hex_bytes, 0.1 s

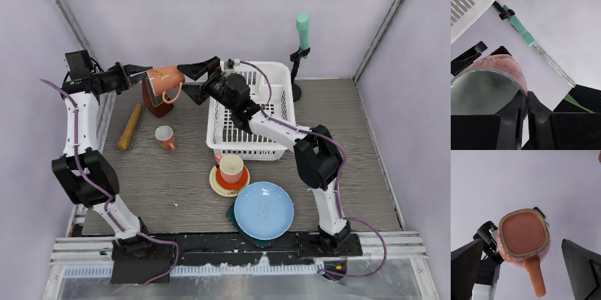R -143 624 625, -75 -12 65, -6 99 10, 88. L -249 599 629, 69 34 64, -26 -71 66, 5. Camera 958, -2 87 50, 100 2 0

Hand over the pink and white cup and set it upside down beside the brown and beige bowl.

7C07F28528137F57FE000800800800800800800FFF
